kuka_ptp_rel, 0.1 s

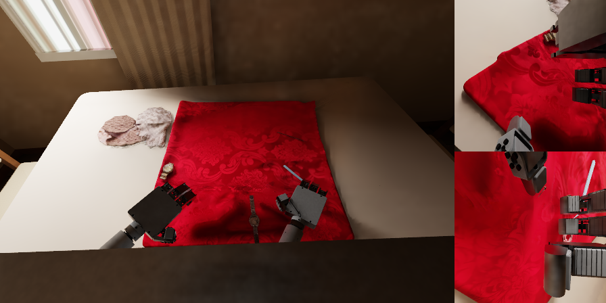R joints -113 112 -146 72 56 95 94, 357 -260 21, 28 -5 -96, -40 90 -17, 31, tips -60 -70 134, -66 -108 131, -42 -125 130, -6 -90 64. L joints -41 -108 -98 123 -88 -55 -55, 295 173 93, 3 7 -100, 97 -24 1, 84, tips -58 67 139, -76 159 130, -55 188 129, -11 105 32. Torso joints 60. Base. Camera 55 3 718, 62 -1 -78, -3 -100 -2

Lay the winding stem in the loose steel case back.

R: PTP_REL {A1 -0.39, A2 -0.10, A3 -0.28, A4 2.13, A5 0.97, A6 -1.14, A7 -1.31}
R: GRIP(46.1)
R: SET_thumb({thumb_x 0.1, thumb_y 1.8, thumb_z 1.3})
R: SET_index({index_x -1.3, index_y -2.7, index_z 1.7})
R: SET_middle({middle_x -1.3, middle_y -2.8, middle_z 1.6})
L: GRIP(86.4)
